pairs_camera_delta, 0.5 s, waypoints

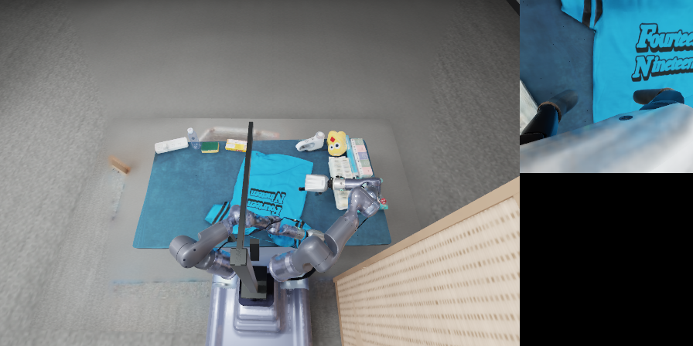R 248 91 1278, -14 45 88, -96 -29 -1, 63, tips 13 79 139, 5 134 153, -5 80 82, -21 78 76, -36 78 70. L 274 362 1355, -4 34 94, 97 25 -5, 0, tips -12 99 112, 6 104 143, 12 75 84, 26 81 77, 40 82 66. Camera 1375, -2 -49 -87

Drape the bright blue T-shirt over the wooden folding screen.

R: position x=+0 y=+0 z=+0 rotation rx=+0.0 ry=+0.1 rz=+0.0 grip=-2 thumb thumb_x=+0 thumb_y=+0 thumb_z=+0 index index_x=+0 index_y=+0 index_z=+0 | L: position x=-2 y=-5 z=-10 rotation rx=-0.3 ry=-0.1 rz=-0.2 grip=+43 thumb thumb_x=+2 thumb_y=-8 thumb_z=+15 index index_x=-1 index_y=+17 index_z=+8
